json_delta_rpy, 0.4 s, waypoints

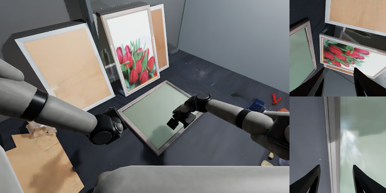R 501 -145 80, -2 -5 -100, 75 66 -5, 47. L 445 199 253, 87 25 -42, 28 44 85, 41. Base. Camera 64 60 750, 69 0 -72, 0 -100 0

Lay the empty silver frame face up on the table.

{"right": {"position": {"x": 0.0, "y": -0.2, "z": -0.1}, "grip": 0.53}, "left": {"position": {"x": -0.2, "y": 0.2, "z": -0.1}, "rotation": {"roll": 0.1, "pitch": 0.1, "yaw": 0.0}}, "base": {"forward": 3.9, "left": -6.7, "turn_left": 0.5}}
